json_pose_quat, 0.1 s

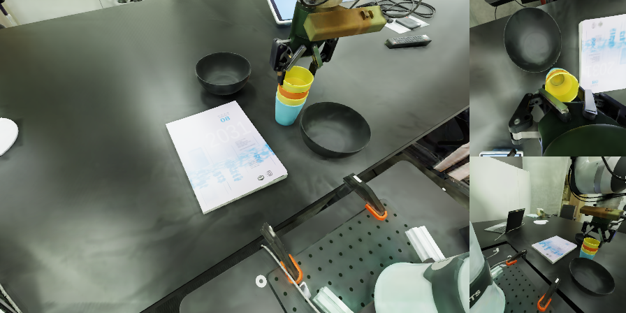R 479 -96 133, 0 0 -100, 19 98 0, 77. Camera 132 261 473, 50 -29 -82, -47 -88 2
{"arm": {"position": [0.479, -0.096, 0.133], "rotation": [0.001, -0.097, -0.995, -0.001], "gripper": 0.077}}

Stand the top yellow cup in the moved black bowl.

{"arm": {"position": [0.465, -0.094, 0.191], "rotation": [0.003, -0.097, -0.995, -0.001], "gripper": 0.037}}
